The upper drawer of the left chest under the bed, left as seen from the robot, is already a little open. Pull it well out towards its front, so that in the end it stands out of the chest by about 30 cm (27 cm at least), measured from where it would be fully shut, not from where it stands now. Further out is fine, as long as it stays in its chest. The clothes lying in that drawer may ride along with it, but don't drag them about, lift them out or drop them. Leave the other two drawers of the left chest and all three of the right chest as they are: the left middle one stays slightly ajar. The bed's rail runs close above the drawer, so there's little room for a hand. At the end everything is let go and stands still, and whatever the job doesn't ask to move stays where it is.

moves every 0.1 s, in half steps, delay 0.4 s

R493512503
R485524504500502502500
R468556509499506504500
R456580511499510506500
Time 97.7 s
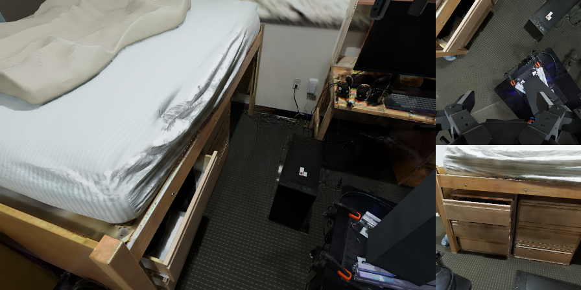C544 R580529364498600498594502534085

R439610515499514508500
R431624516499514508500
R427634515499516508500
R427636515499516508500
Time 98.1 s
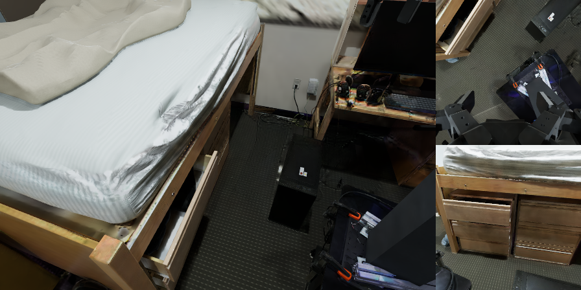C544 R576534366496600499595504532085

R427636515498516510500
R427638517497514510500
R429638517497514510500
R429638515497516508500
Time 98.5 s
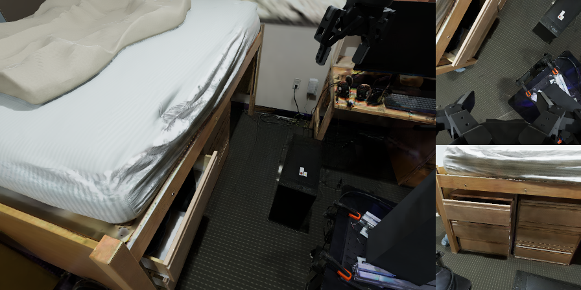C544 R563555369491600500597509523085

R429638513499516508494
R429638513499516508494
R429638515498516510490
R429636515498516510495
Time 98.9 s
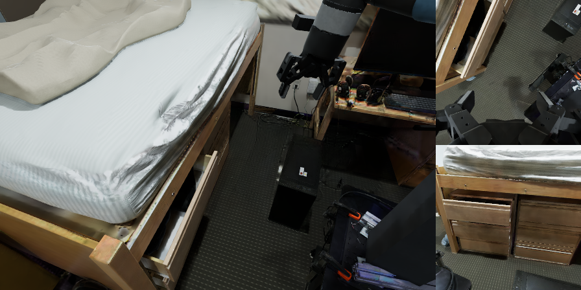C544 R549579374484599500598516513085

R429636515498516510492
R429636515499514508500
R429636517499516508492
R427636517498516510495
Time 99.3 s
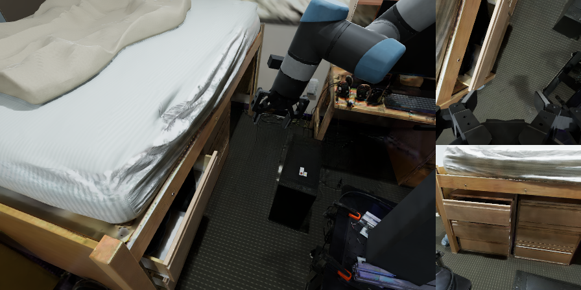C544 R536603377478597503597522503076

R429636517498516510492
R429636517498514510500
R431636518499514508495
R431636518498516510500
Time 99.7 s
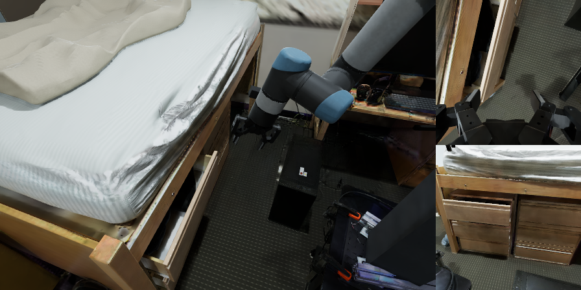C544 R522627381472596505596528494067

R431636516498516510500
R433638516498516510500
R433638516499516508500
R434638518499516508500
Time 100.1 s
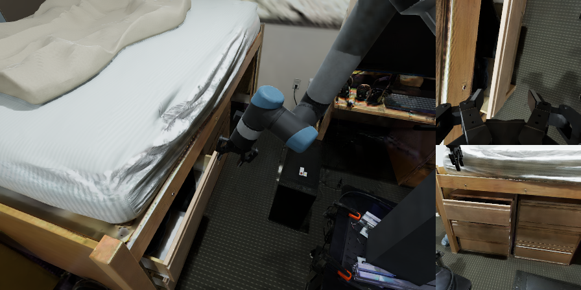C544 R508652385467594508593534485060

R437634517499512506500
R443628516499508504500
R452612511
R460600508
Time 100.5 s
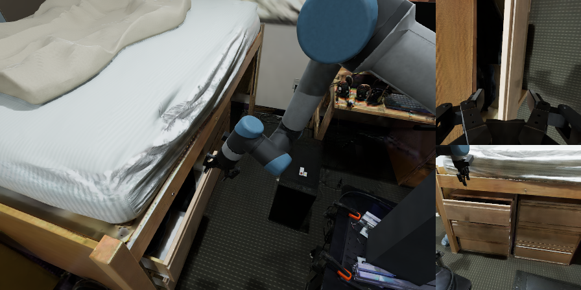C544 R495676389461592511588540475060

R473576504
R479562503
R492538501
R496526497
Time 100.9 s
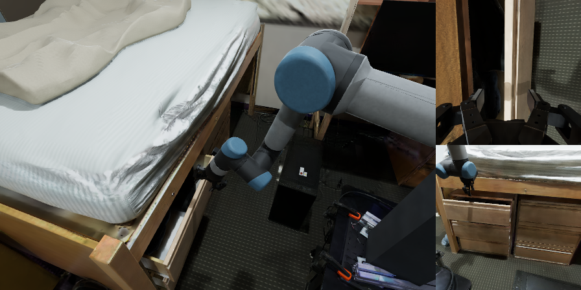C544 R484697393459590513586543471060

R503514496
R503510494
R505508495
R507506495
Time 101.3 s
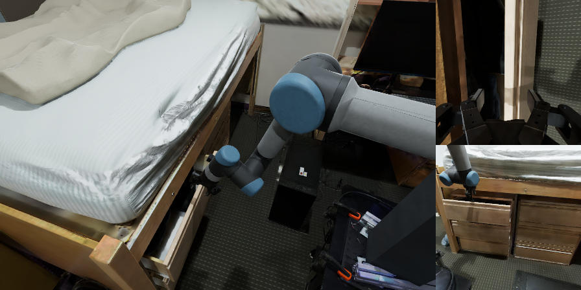C544 R480706394459590513586543471060

R507506497
R507506497
R505504497
R502504498
R502504498
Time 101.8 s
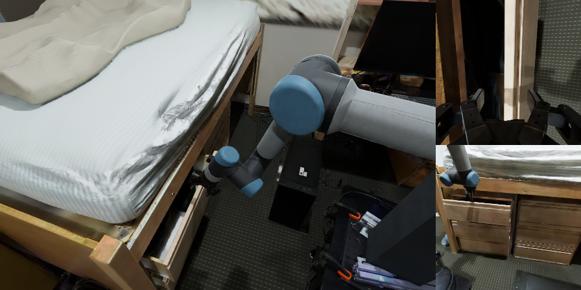C544 R480707394459590513586543471060

hold
hold
hold
hold
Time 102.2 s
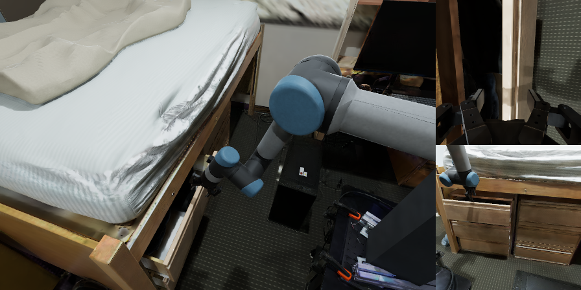C544 R480707394460591513586542471060

R498510502
R494522501
R487542504
R481554505
R476558509
R477556507
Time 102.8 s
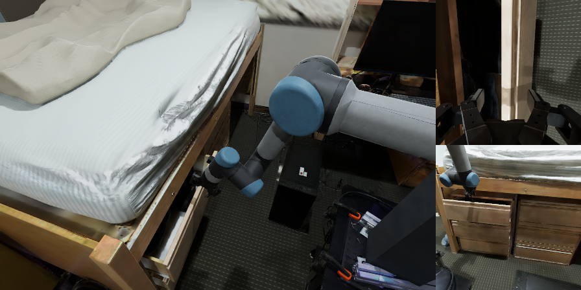C544 R480709394460591513586542471060

R481544505
R483536504
R488522502
R490516502
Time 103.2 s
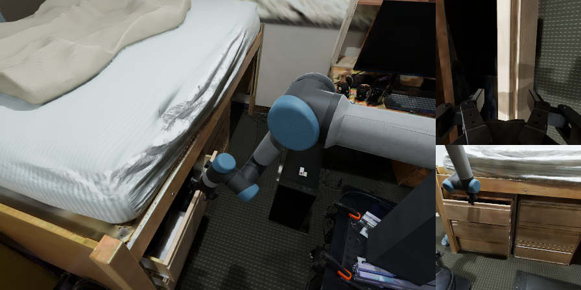C544 R477718395460591513586542471060

R494508501500498502463
R496506501500498502463
R498502500500498500466
R498500502500500500481
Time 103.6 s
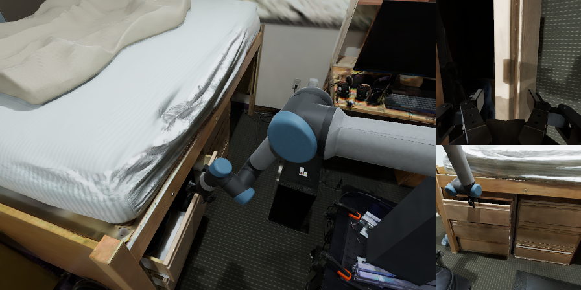C544 R475724396460591513586542471060

R498498502
R496498501
R496496501
hold
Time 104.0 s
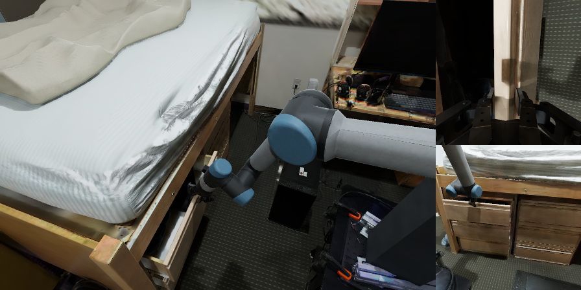C544 R474725396460591512586542472027

hold
hold
R506498499
R515498496
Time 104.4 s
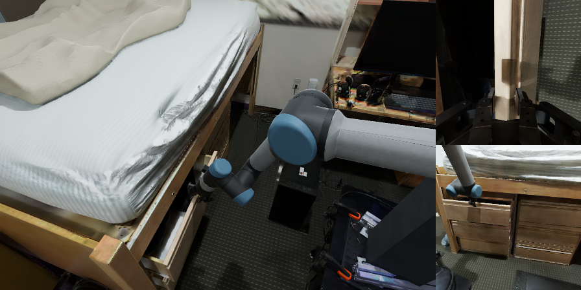C544 R474725396460591512586542472026

R534498489
R549498485
R564498479
R568498476
R572498477
R572498477
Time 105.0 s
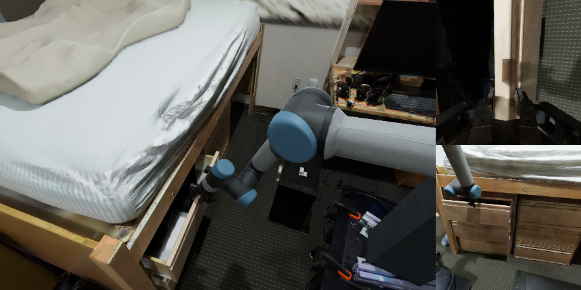C544 R478725394460591513586542472026

R573498475
R573498475
R573498475
R571498474
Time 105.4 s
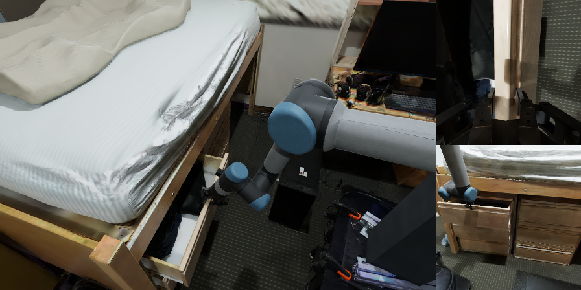C544 R491725390460591513586542471026

R568498476
R566498476
R556498478
R547498481
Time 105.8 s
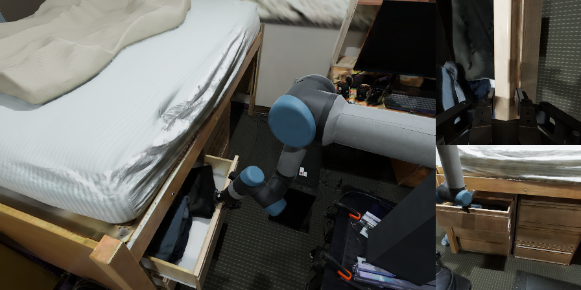C544 R504725386460591513586542471026

R528498488
R518498491
R505500495
R503500496
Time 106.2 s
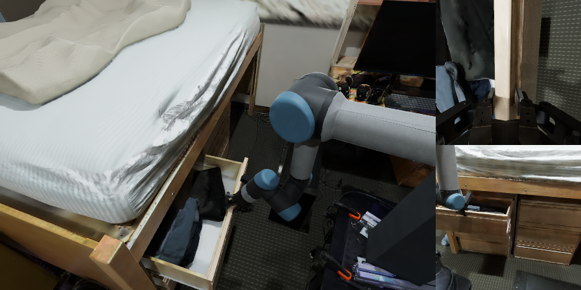C544 R516725382460591513586542471026

hold
hold
hold
hold
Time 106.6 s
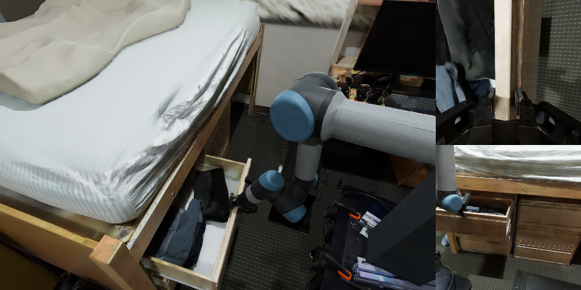C544 R519725381460591513586542471025

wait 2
R500500498500500500540
R501500496500500500540
R503494496500500500540
R505488497500498500540
R511468496500500500533
R515452496500500500520
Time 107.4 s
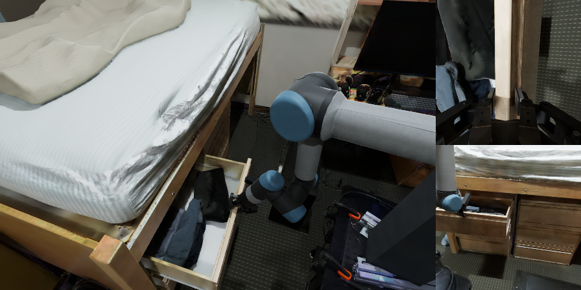C544 R519725381460591513586542471033

R519428497500500500507
R520416499
R516406500
R514408502
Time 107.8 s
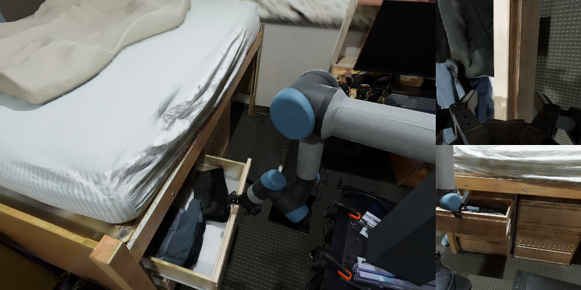C544 R521722380460591512586542472081

R506420503
R503434505
R499456504
R499470504
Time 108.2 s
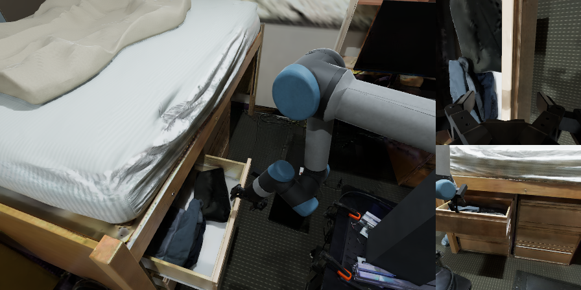C544 R525707379460591512586542472085

R499484504
R497490506
R497496504
R497496504
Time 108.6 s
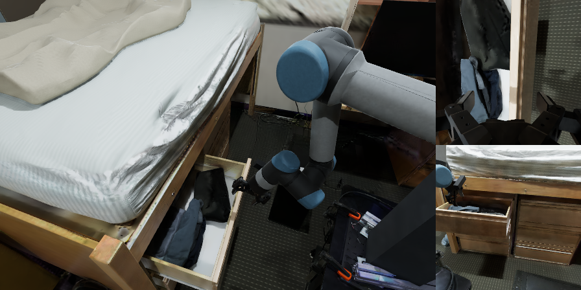C544 R526697378460591512586542472085

R497496504
R497496504
R499498504
hold
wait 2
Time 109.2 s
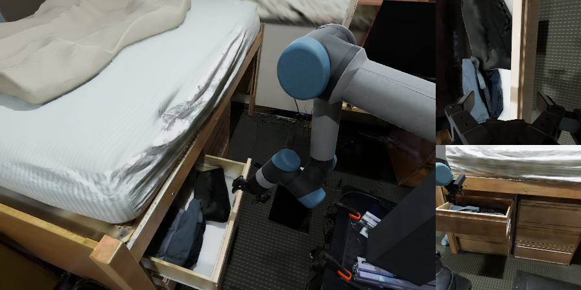C544 R525696378460591512586542472085

hold
hold
hold
hold
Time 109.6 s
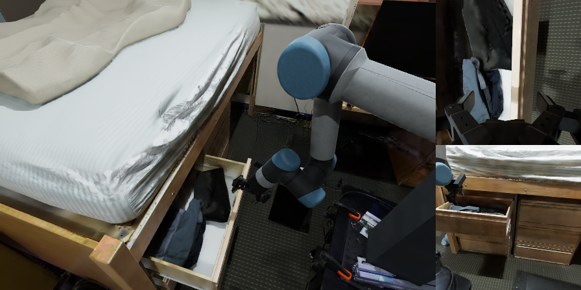C544 R525696379460591512586542472085

hold
hold
hold
hold
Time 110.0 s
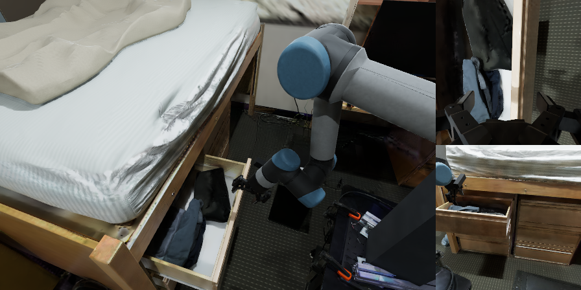C544 R525695379460591512586542472085

hold
hold
hold
hold
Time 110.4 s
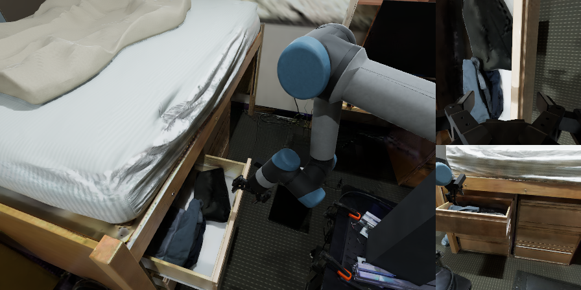C544 R525695379460591512586542472085

done
